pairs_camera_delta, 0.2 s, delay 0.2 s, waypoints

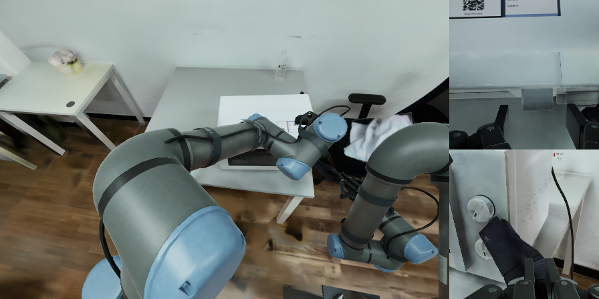R 472 109 767, -24 -58 78, 96 -28 9, 12. L 297 3 777, 10 19 98, 99 1 -10, 50. Camera 919, -8 -55 -83

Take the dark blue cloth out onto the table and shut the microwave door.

R: position x=+0 y=+0 z=-1 rotation rx=+0.0 ry=+0.0 rz=+0.1 grip=-10 | L: position x=-2 y=-1 z=-10 rotation rx=+0.0 ry=-0.1 rz=-0.1 grip=+1
